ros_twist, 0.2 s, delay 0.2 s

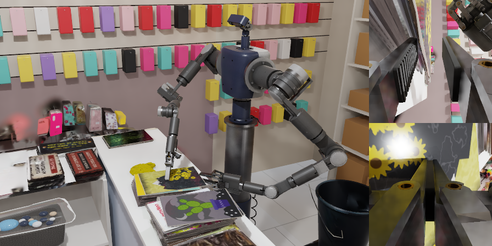R 495 198 83, 33 56 -76, 38 66 65, 0. L 328 242 72, 68 -73 -2, 2 -1 100, 24. Camera 948 1676 922, -32 -88 -34, -94 34 0

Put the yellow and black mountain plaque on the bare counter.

right_twist: {linear: {x: -0.034, y: -0.004, z: -0.004}, angular: {x: 0.00, y: 0.00, z: 0.00}}
right_gripper: {position: 0.001}
left_twist: {linear: {x: 0.000, y: 0.000, z: 0.000}, angular: {x: 0.00, y: 0.00, z: 0.00}}
left_gripper: {position: 0.026}
